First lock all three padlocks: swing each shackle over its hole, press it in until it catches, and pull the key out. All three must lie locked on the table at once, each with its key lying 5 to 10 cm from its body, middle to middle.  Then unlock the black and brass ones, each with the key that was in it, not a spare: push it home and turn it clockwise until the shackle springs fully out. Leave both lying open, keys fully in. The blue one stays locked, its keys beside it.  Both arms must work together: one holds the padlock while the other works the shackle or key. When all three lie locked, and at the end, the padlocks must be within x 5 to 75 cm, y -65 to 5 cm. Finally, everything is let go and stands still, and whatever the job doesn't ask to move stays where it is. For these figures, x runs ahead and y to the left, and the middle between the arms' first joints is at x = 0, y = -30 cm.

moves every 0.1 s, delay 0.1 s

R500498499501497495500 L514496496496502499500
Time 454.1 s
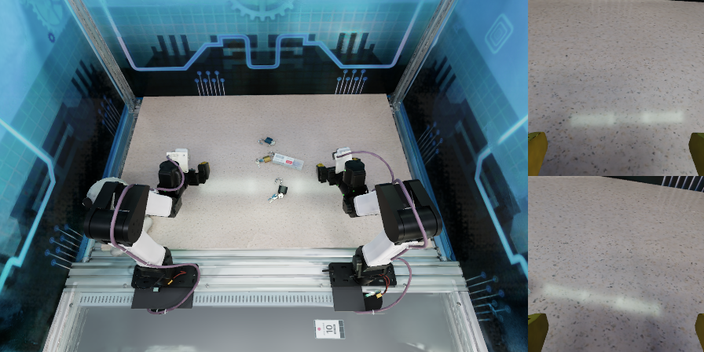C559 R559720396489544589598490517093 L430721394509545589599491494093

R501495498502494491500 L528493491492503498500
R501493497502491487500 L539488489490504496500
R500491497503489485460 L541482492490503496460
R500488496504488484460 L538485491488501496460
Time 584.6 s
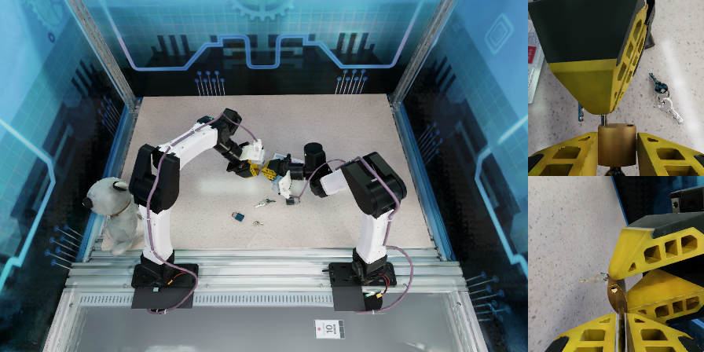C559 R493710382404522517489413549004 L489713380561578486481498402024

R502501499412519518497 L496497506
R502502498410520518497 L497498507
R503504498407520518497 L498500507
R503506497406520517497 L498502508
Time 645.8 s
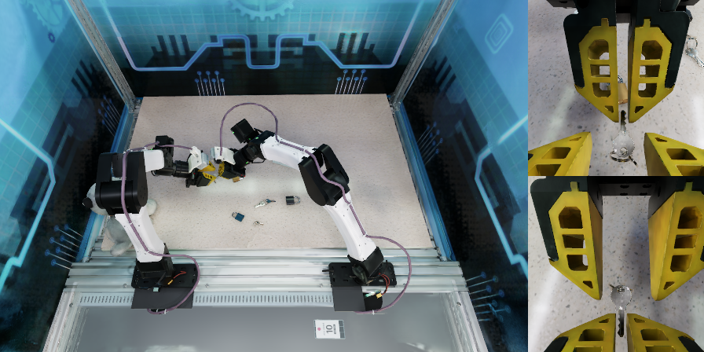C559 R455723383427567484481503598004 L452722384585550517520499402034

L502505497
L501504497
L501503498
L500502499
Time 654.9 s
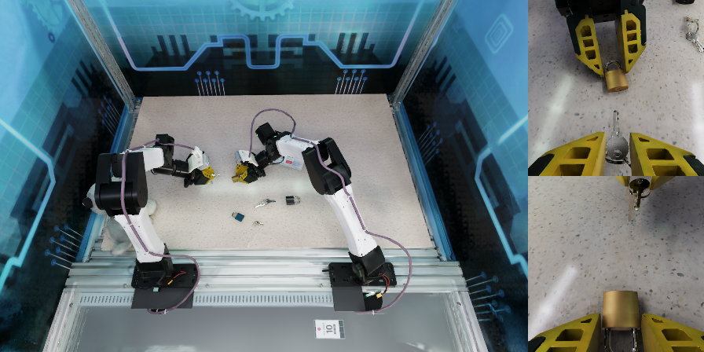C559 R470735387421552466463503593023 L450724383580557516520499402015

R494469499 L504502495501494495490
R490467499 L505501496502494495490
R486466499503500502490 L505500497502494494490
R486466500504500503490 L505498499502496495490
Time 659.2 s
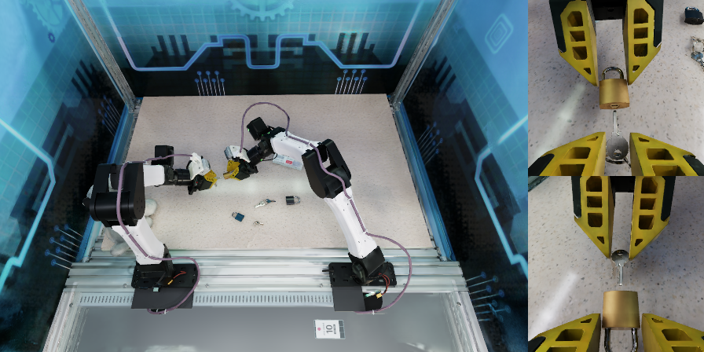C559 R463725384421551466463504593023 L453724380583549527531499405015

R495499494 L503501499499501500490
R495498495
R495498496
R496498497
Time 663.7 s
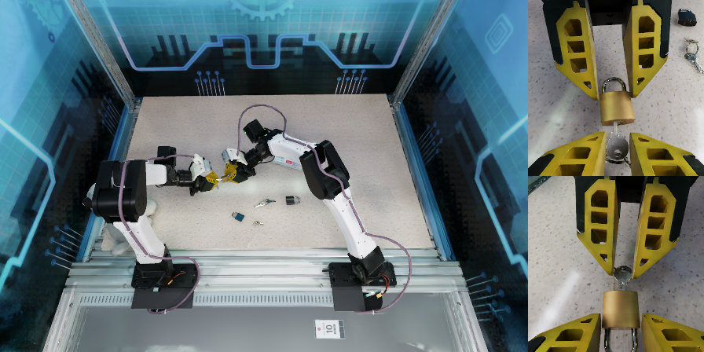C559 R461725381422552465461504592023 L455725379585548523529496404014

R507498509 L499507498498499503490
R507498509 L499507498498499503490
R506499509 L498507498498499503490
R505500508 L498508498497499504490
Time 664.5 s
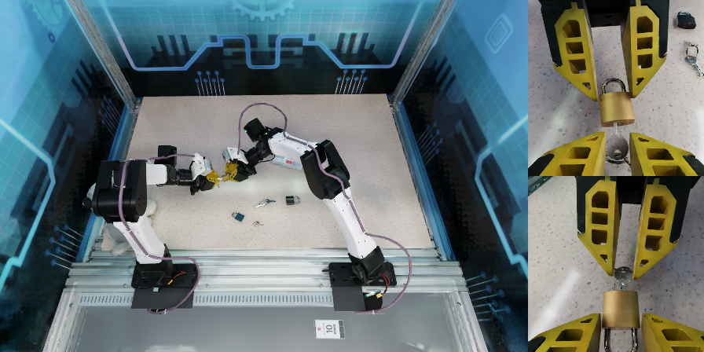C559 R462724382423553465461504592023 L455725380585547523528497404014

R500501502 L497509496496498503490
R500501502 L497508496497498503490
R500501502 L497508496497498503490
R500501502 L497507496497498502490
L497507497497498502490
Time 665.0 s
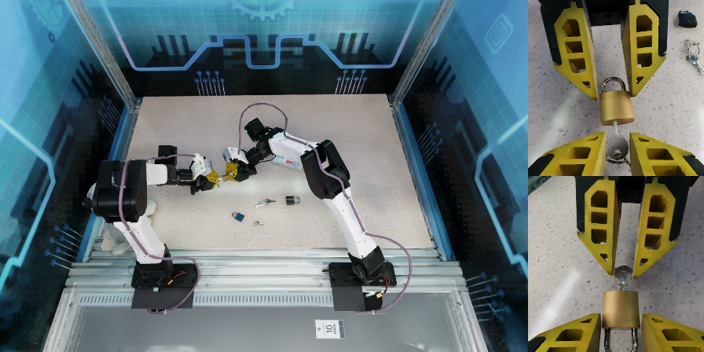C559 R462725382423553465461504592023 L455725380585548524528498404014

L497507496497498502490
L497506497497499502490
R499499502 L497505497497499501490
R499498502 L498504497497499501490
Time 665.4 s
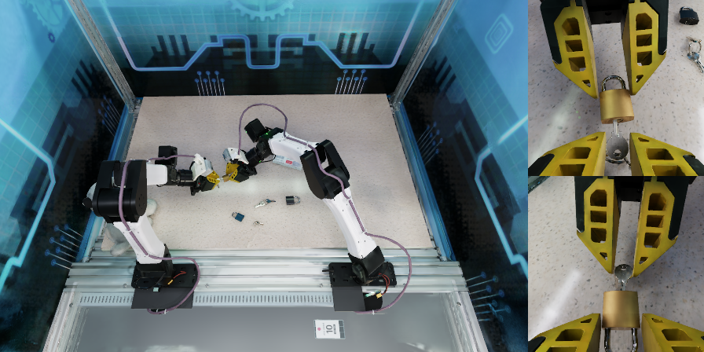C559 R462725382423553465461505592023 L455725380584548524528498404014

R499498502 L498504497497499501490
R499502499 L501498499502497502490
R498505496500500500490 L504493500505496503490
R497507494500500499490 L506490502507495504490
R497509492 L507487503507496502490
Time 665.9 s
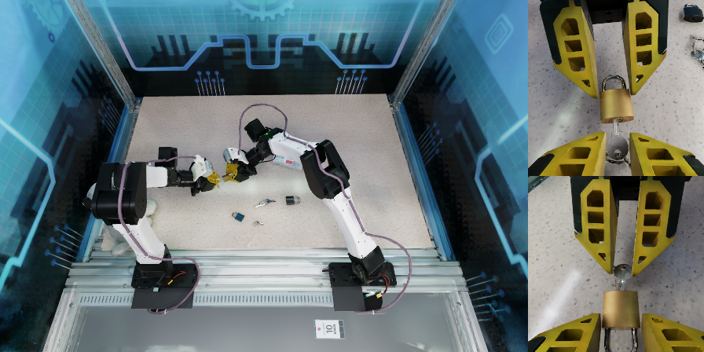C559 R462725383423553465461504592024 L455725380581551529532503405014

R497510492 L507487503506498500490
R496509490 L508487501509499498490
R495506488498499498490 L509486501513500496490
R496506489 L508486500507504490490
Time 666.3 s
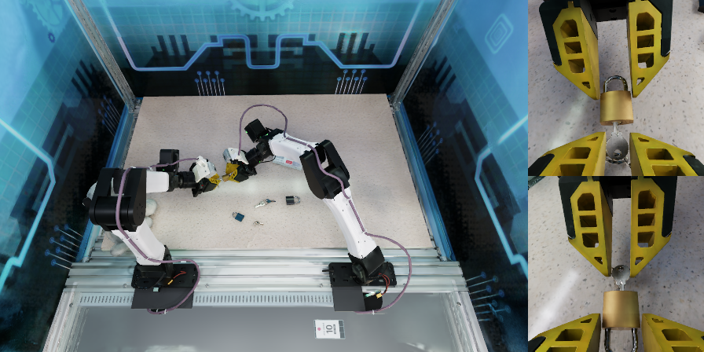C559 R462726383422552466461503592024 L455726380578552535536509407014

R497506490 L508486501499508485490
R497506490 L508485501491512485490
R496506489 L509484500485514486490
R495506487498499498490 L508483497485509491490
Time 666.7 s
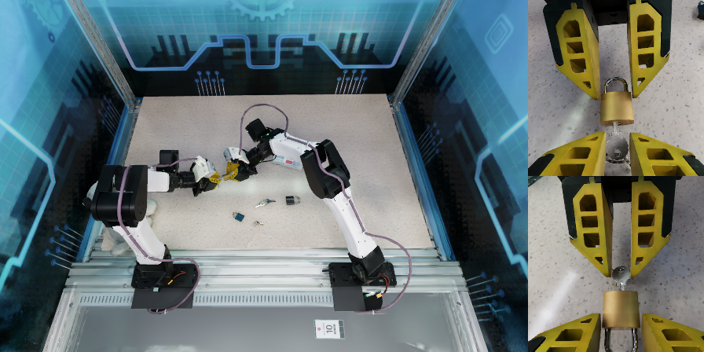C559 R463726384421552467462503593024 L456726382582550528532501405014

R494506485498498498490 L507484493486504494490
R496507485497498497490 L506485492498502495490
R498506488498499497490 L505485496510502496490
R499505491498499497490 L506484498512502496490
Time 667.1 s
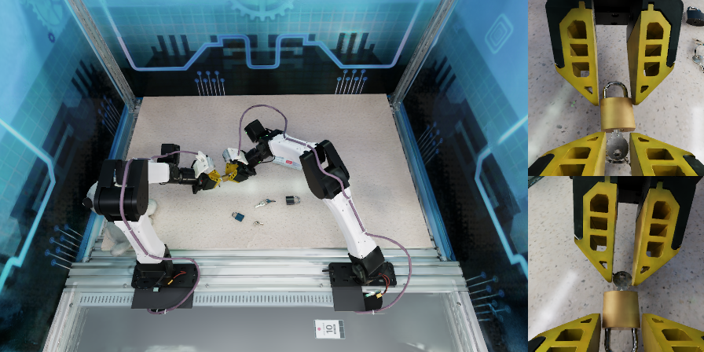C559 R461726382422552466462503592024 L456726380582552524532493406014

R500504493 L506483500510502495490
R501503497 L507482504508503494490
R501502498 L507481505507503494490
R501501499 L508480505508503494490
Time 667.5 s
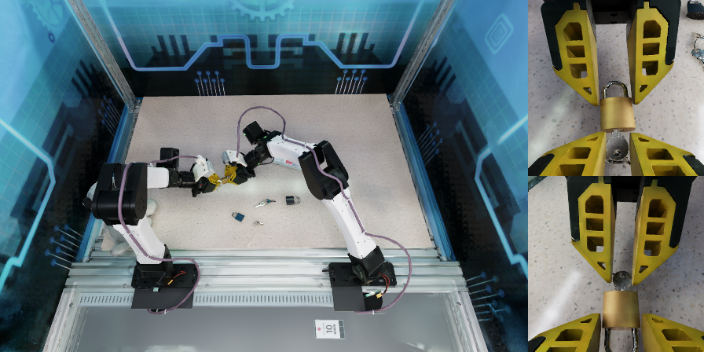C559 R461727381423553465461505592024 L456727379581552526533496406014

R501501499 L508480505508504494490
R501501499 L508480505508504494490
R501501499 L507480505507504494490
L507481505507504494490
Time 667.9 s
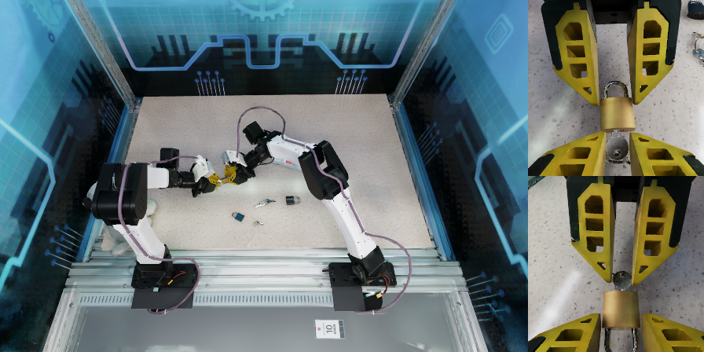C559 R461727381423553465461505592024 L456727379581552526533496406014

L507481505507504495490
R499498500499500499490 L505485505514504498490
R497495501498500499490 L503489504521504501490
R496494502496500498490 L502488504527504503490
R496495502495500498490 L501488505530504506490
R495498502494500498490 L500491506530503509490
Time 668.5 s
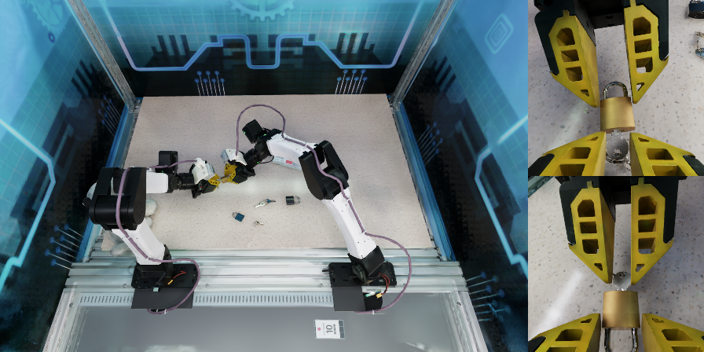C559 R461724381424553464461507592024 L456724379581548535532514406014

R494502502494500498490 L499495505529503511490
R494505501493500498490 L499498505528502512490
R494505501493499498490 L499498504527502512490
R494505500493499499490 L499499504527502512490
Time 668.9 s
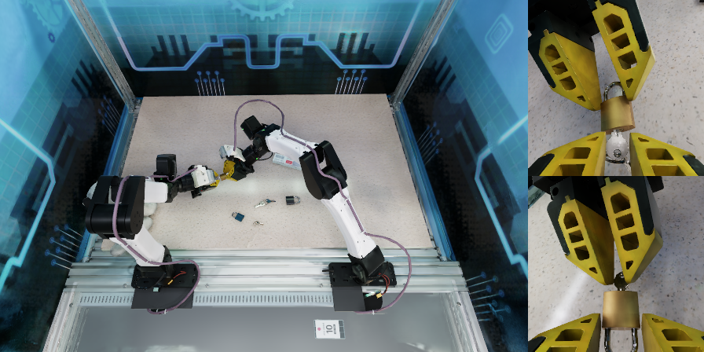C559 R460722382425554462462512592024 L455722380577545546529540413014

R494505500493499499490 L498499504527501512490
R494505499492499499490 L499499503527501512490
R494504500492499500490 L498498503528501513490
R493503499493499500490 L498498503528501513490
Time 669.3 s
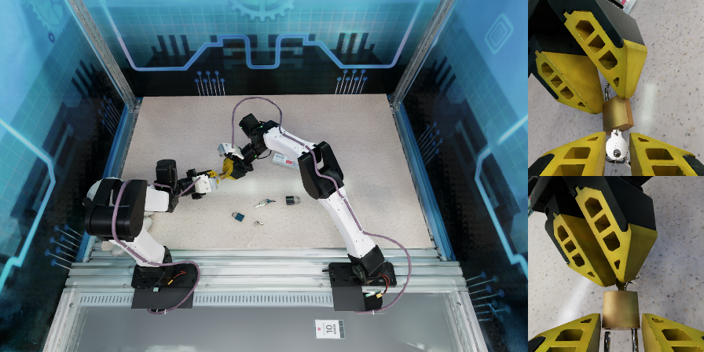C559 R459721383426554460463517591024 L454721380573539556523563426014

R494504499493499500490 L499498503527501513490
R494505499493499499490 L499499504527501512490
R494507499492499499490 L499502504526500512490
R496509498493499499490 L500504502519501510490
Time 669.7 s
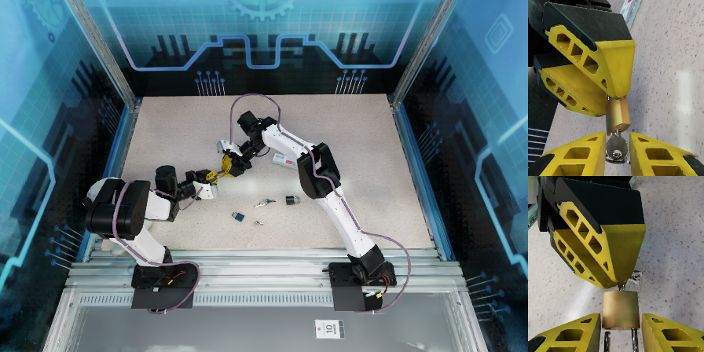C559 R458720384427553458463520591024 L453720381568532566517581444014

R497508496494499500490 L502503500513502508490
R497506496494500501490 L502501500509503506490
R497507496494500501490 L503503500506503505490
R500509497496500501490 L503504500498503501490
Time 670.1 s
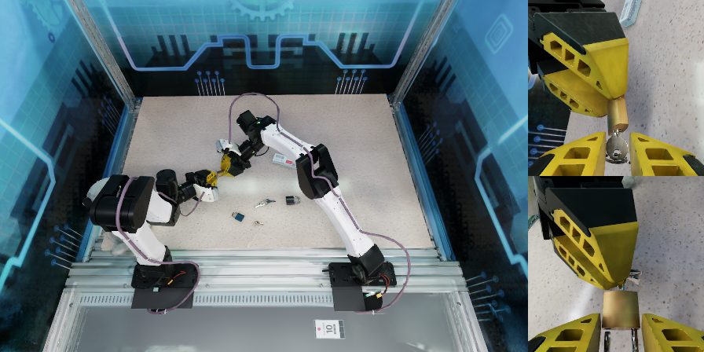C559 R458720384427553458463521590024 L453720381567529568514585450014

R502510497498499502490 L504505500491503498490
R504511498499499502490 L506506501484503495490
R505509500502499503490 L507504503479503493490
R506506503504499503490 L508501505477502491490
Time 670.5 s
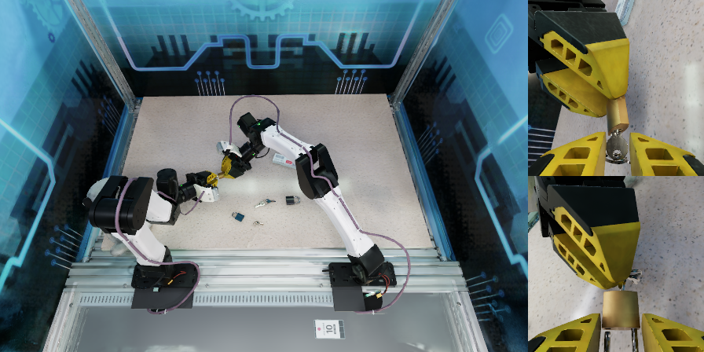C559 R459723383427552456463524590024 L454722380569536563515578440014

R507504503507499503490 L508499506476501490490
R507501505509499503490 L508496507476501489490
R507499505510499503490 L508494507477501488490
R507499506510499503490 L508494508477501488490
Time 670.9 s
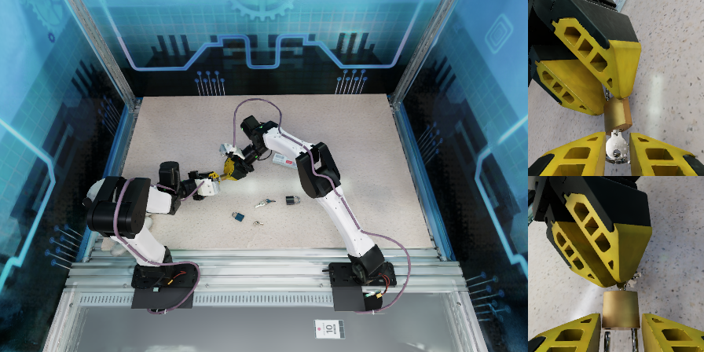C559 R461724383425551457463522590024 L456724381572544554522559422014

R507500505511499503490 L508494507476501488490
R507501505511499503490 L507496507475501488490
R507502505511499502490 L507497506475501487490
R507505505510499502490 L507499506475501487490
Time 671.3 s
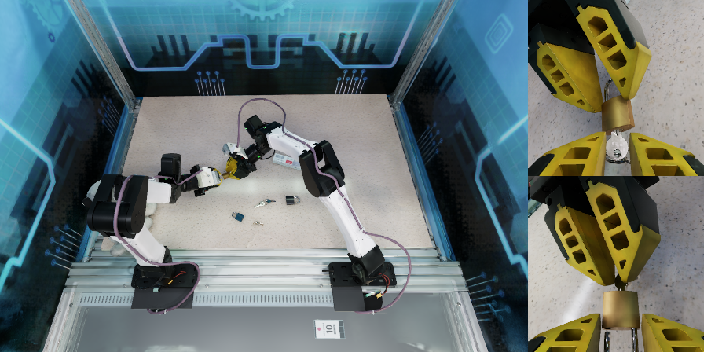C559 R463724384424550460462516591024 L457723382576548544527538411014

R507506505510499501490 L507500506474501487490
R507505505510500501490 L507500506474501487490
R508504505510500501490 L508499506474502486490
R513510506509500500490 L513504507481502489490
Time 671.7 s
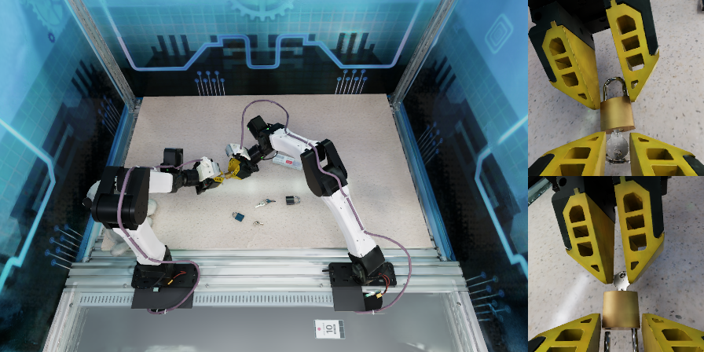C559 R465725385422550462462511592024 L459725383580550532531512406014

R516515508508499500490 L516509508488501491490
R515516507507499499490 L515510507494501494490
R517516508506499499490 L516510509498501496490
R518518506504500498490 L517512507498502497490
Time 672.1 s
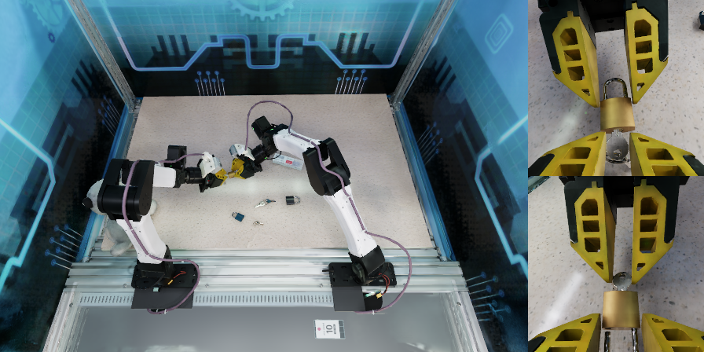C559 R468726387421550464461506592024 L462726385583547530532503405014

R518519505503500497490 L517513506497502498490
R515516505503500497490 L514510506
R513513506504500498490 L512508508
R513514506503500498490 L512508508
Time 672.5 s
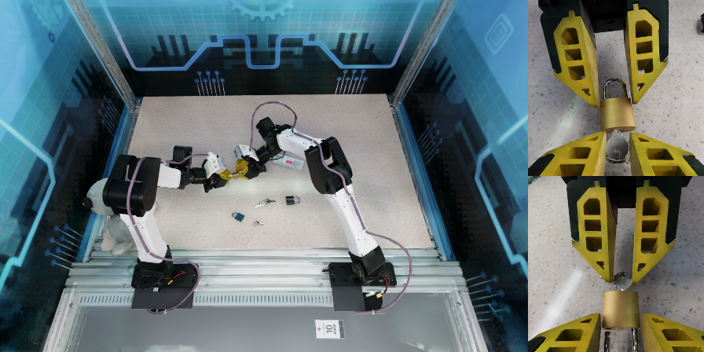C559 R471728388422550464461506592024 L465728385584547528532501405014

R514514506503500498490 L513508507
R514514506503500498490 L513508507
R514515505502500498490 L512509507
R511514504 L510509506
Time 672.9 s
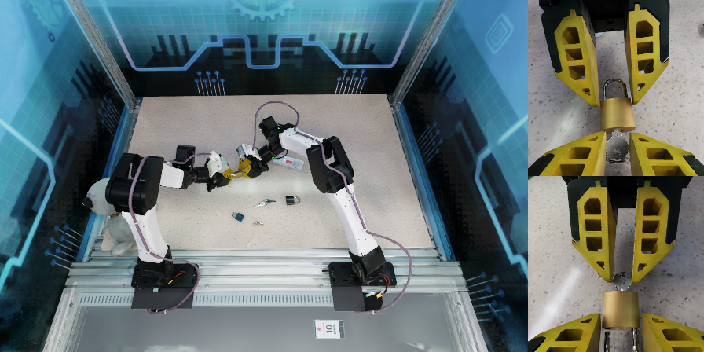C559 R473729389422551464461505592024 L468729387584546529532501405014

R509514503 L508508505
R507514502 L506508503
R507514502 L505508503
R507514502 L505508503
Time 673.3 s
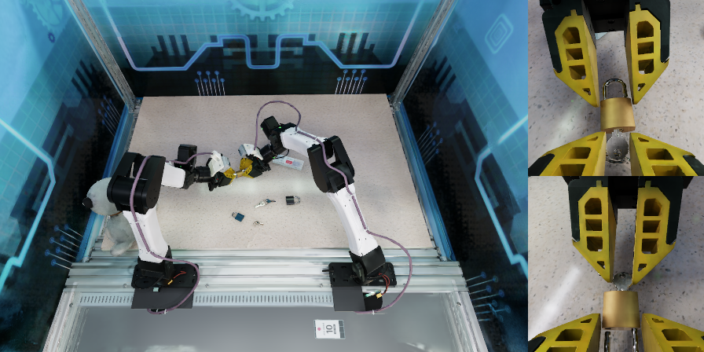C559 R474729389422551464461505592024 L469729387584546528532501405014

R507514502 L505508503
R507514502 L505508503
R507514501 L505508503
R507514502 L505508503499501501527
R507514502 L505508503499501501527
R507514502 L504509503498501501520
R508514503 L496514500495499501500
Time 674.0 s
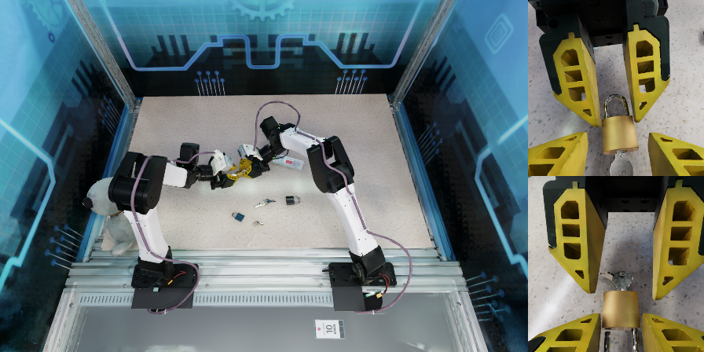C559 R473729388422551464460504592024 L472727388585544528529505404039

R508513505 L493516497494498502500
R507509505 L494511497495498502500
R508509506 L493501497497498502500
R509508507 L492495497497498501500
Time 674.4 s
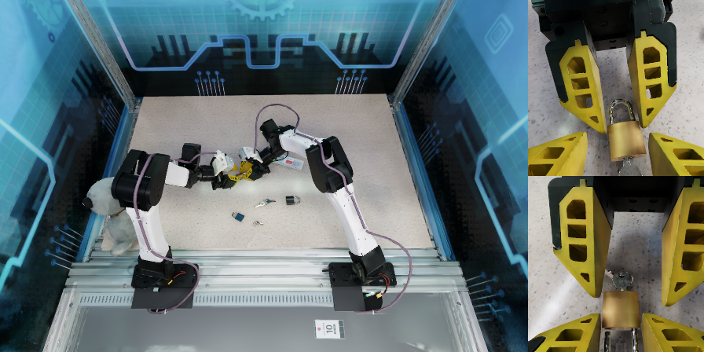C559 R474732387423551463459505591024 L472730388585545526528502404040

R509508507 L492494497497499501500
R508507506 L492489497
R506505505 L493484497
R505504505 L494480498
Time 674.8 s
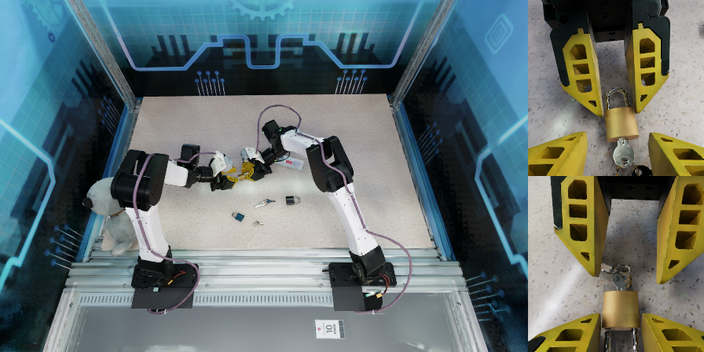C559 R476733388422551463460505591024 L470730387585547525530498405040

R505504505 L495478499
R506504505 L495479499
R506503505 L495480499
R505502505 L495482500503501500500
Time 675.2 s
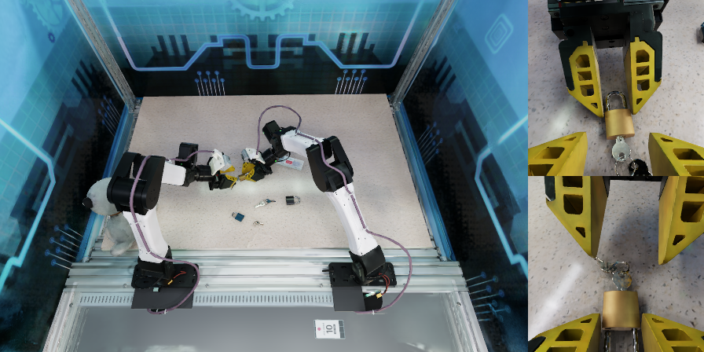C559 R476734389422551463459504591024 L469727386584547525530497405040

R504502504 L496484500503501500500
R504502504 L497486500503501500500
R504502504 L498487500503501500500
R504502504 L498487501504501500500
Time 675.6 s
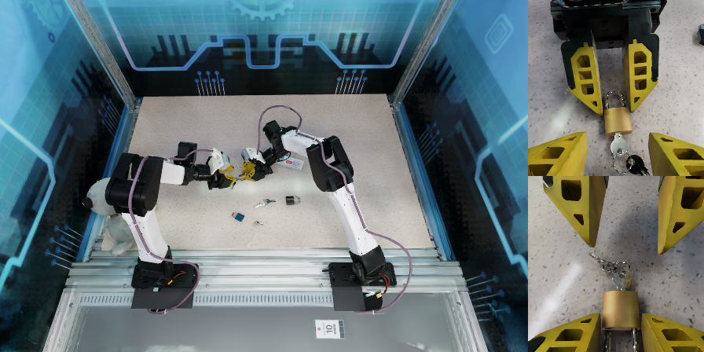C559 R476734389422551463460504591024 L469727386584547525530497405040

R503501503 L498486501504501500500
L498488501504500500500
L499493501
hold
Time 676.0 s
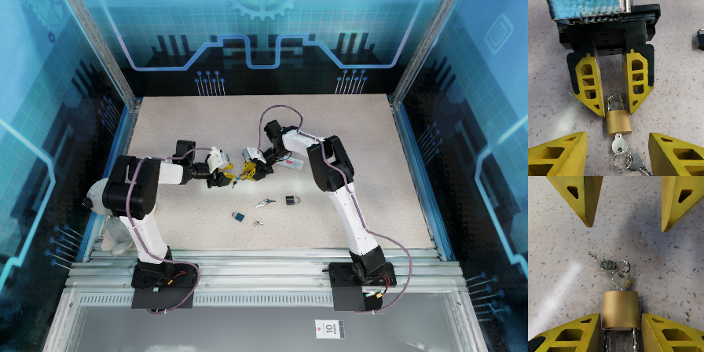C559 R477734389422551464460504592024 L468723387585546527530501405040

L499502499
L500502499
L500502499
L500502499
L500502499
L500502499
L500502499
L500502499
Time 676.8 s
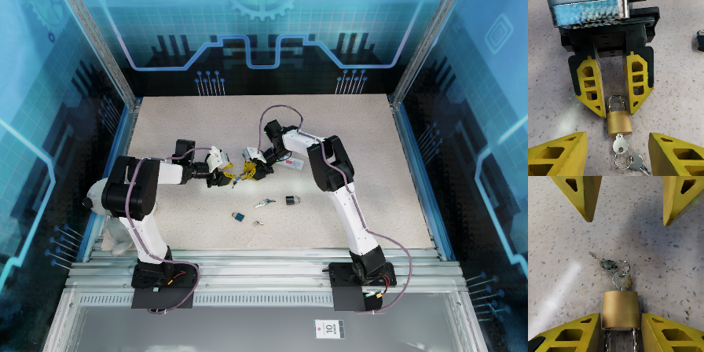C559 R477734390423552464460505592024 L468723387585546527530501405040

L500502499
L500502499
L500502499
L500502499
L500502499
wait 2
R499500500501500500519
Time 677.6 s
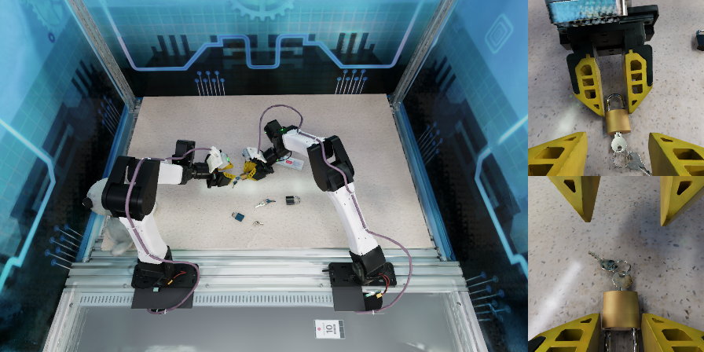C559 R477734390423552464460505592024 L468723386585546526530500405040

R499500500501500500519
R499501500500500500517
hold
hold
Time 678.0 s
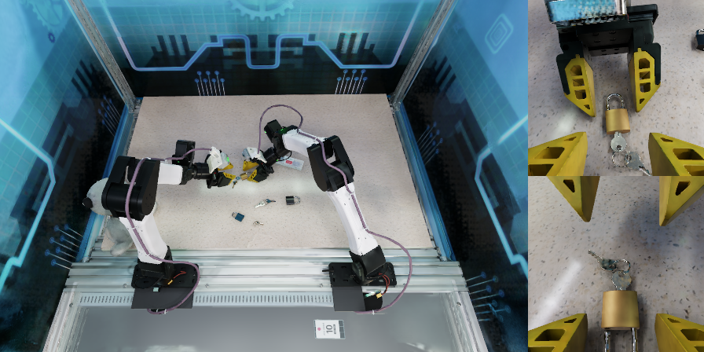C559 R477735390423552464460505592041 L468723386585546526530500405040

hold
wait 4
R500491500 L510495491498501502500
R502481501 L520490482497503505500
R502476501 L525486477496503506500
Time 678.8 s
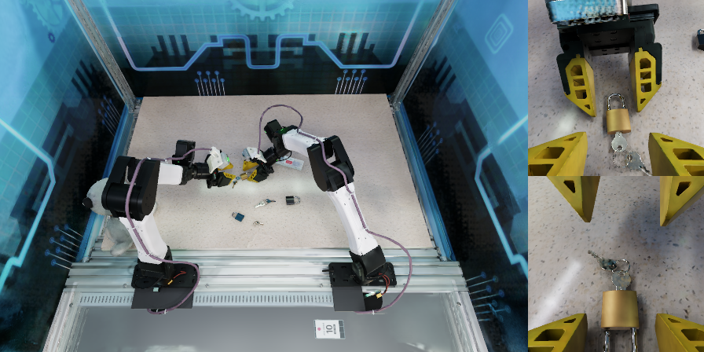C559 R477735390423553464461505592041 L470723385584548526529501404040

R503465501 L530487472495503507518
R504455500 L529494470493502508518
R504450500500499503500 L525501470492501509509
R515451492501501504508 L524508470492500509500
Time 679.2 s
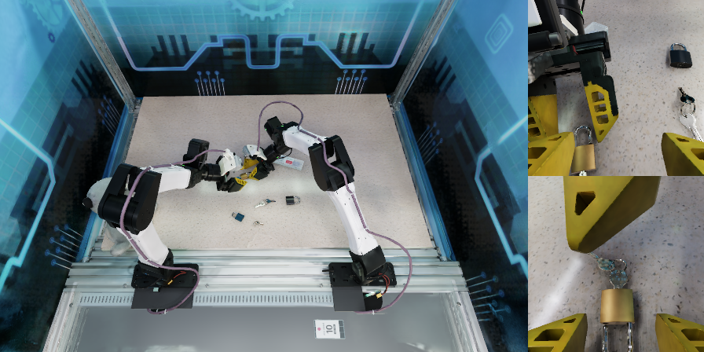C559 R479731391425555464462508592041 L482718377583552520522502403057

R525453484502503505508 L524512471493499509500
R529455480503504505500 L522513473494499508500
R530455482506506507500 L522514477496499508500
R529458484508506507500 L521514481499498507500
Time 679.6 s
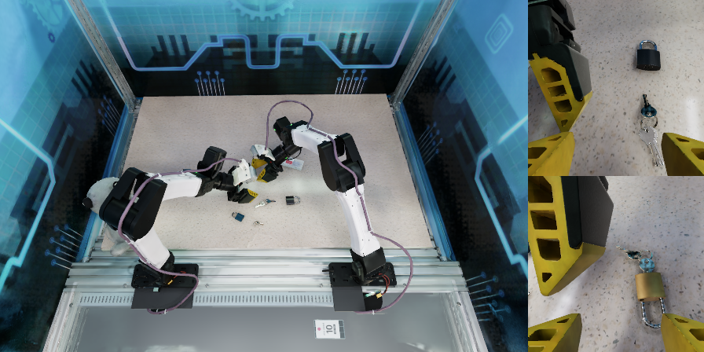C559 R488726385424555466466511593049 L490722368579560514520497402057

R531461481507507507500 L523516482500498506500
R519465489507505507500 L516512489501498504500
R520471488507505507500 L508507499501497502500
R524476485506506506500 L502505505501497502500
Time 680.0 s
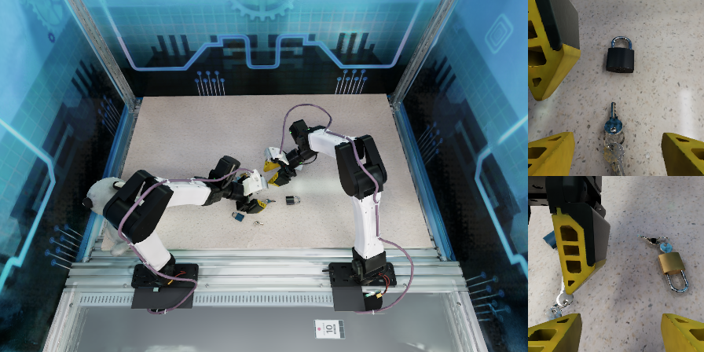C559 R498722381421555472472508596049 L496725362576563513519498402057

R532479477505507506500 L501505505
R523475486506505506500 L501505503
R521481488507505506500 L501505502
R522489486507505506500 L502503502
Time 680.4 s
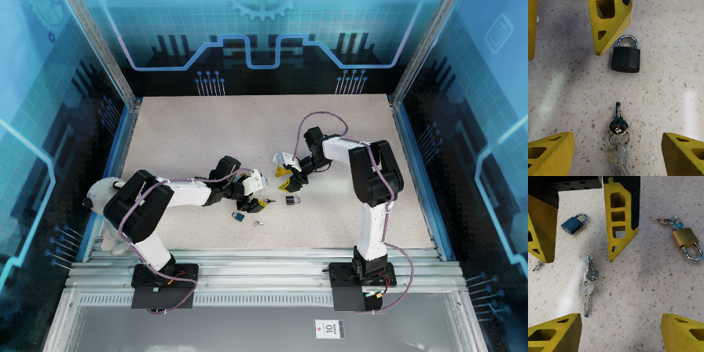C559 R508721375419555478480508598049 L496726363575564515521498402057

R527497479506505506500 L502501502
R520492486507504506500 L503499501
R514489490509502507500 L503497501
R510488492510501507500 L502497501
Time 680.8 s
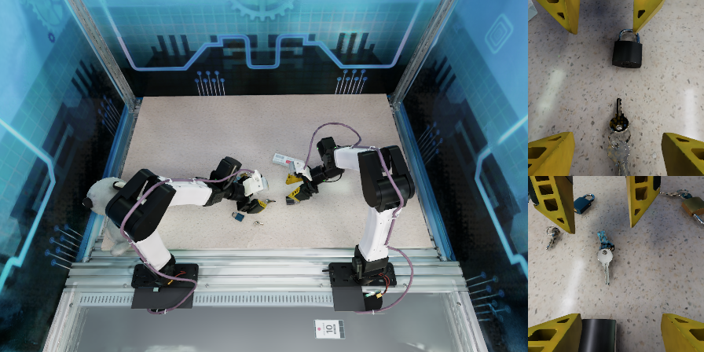C559 R517726370418555483487511599049 L496727362574565515521498402057

R511489491509501506500 L502497502
R509488492508501506500 L501497502
R507486493508500506500 L501497502
R505486493508500506500 L501497502
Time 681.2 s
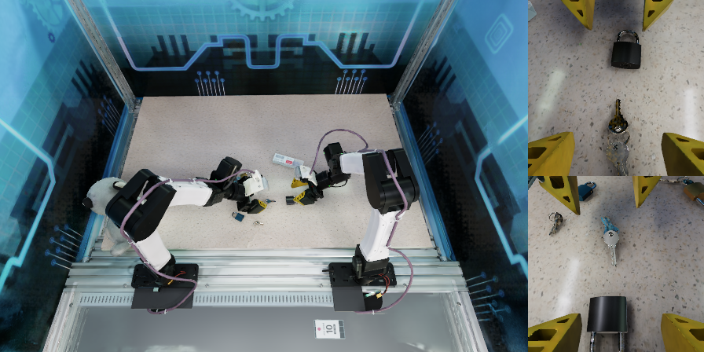C559 R521729368418555486490509599049 L496727362575565515521498402057

R504486494507500506500 L501497502
R503486493507500506500 L501498501
R503485494507499506500
R503485494507499506500
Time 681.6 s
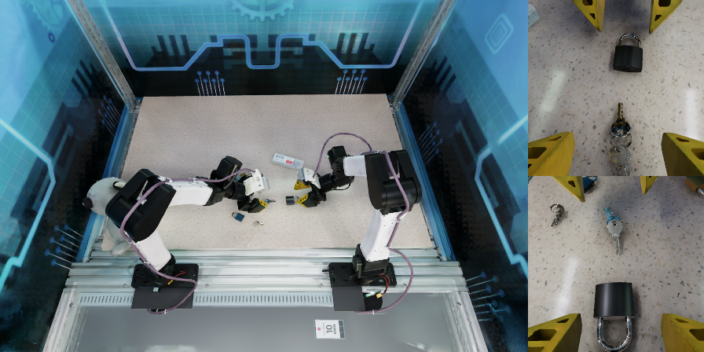C559 R523730366418555488491509599049 L496726363575565515521499402057

R501484495507499506500
R499483495506499506500
R497482496506499506500
R496481497506499506500
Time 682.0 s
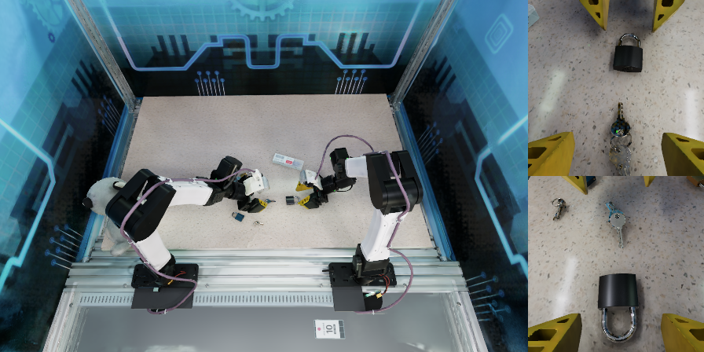C559 R525731366418555488491508599049 L496726363575565515521499402057

R496481497506499506500
R496481496506499506500
R496483498505499506500
R497487499503499505500
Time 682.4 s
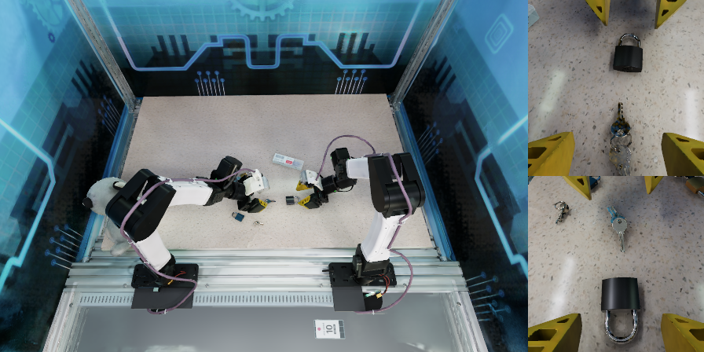C559 R524728365416554490491504600049 L496726363575565515521499402057

R498493499501499503500
R499497499
hold
hold
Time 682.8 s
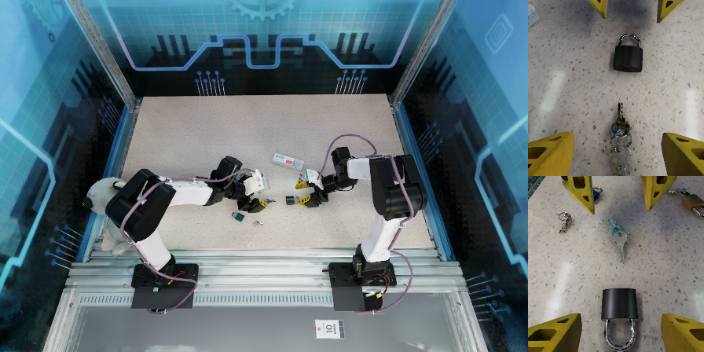C559 R524726365415552490490502599049 L496726363575565515521499402057

hold
hold
R496505498 L504504500498500507500
R491510497 L508507500497500515500
R488514497 L510511500495500521500
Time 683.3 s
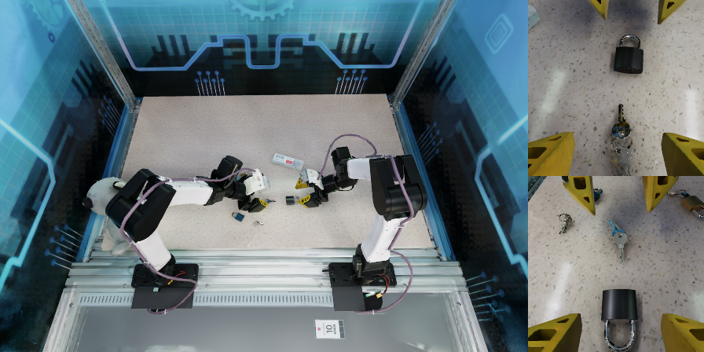C559 R524726365415551491490502600049 L499725364574566515520500402057

R487515499 L503519496494499524500
R487515500 L493527492492498525500
R491513501 L487527490493498520500
R494515501 L485525491494499515500
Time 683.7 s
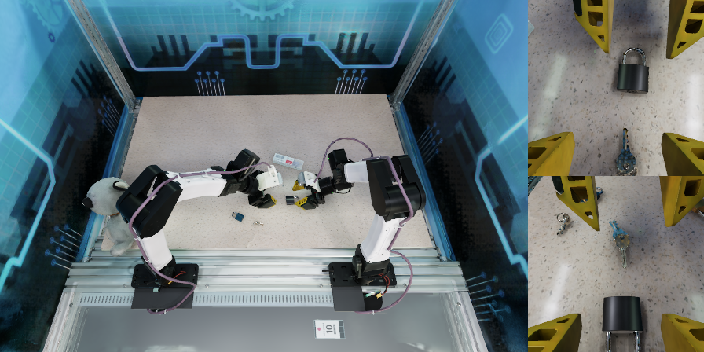C559 R521728364414551491490500599049 L504726365563577513520501402057

R496518500 L486522493496499511500
R497521498497501499500 L489521494497500508500
R497523497496500498500 L491520495497500506500
R497521498497500499500 L492520495498500506500
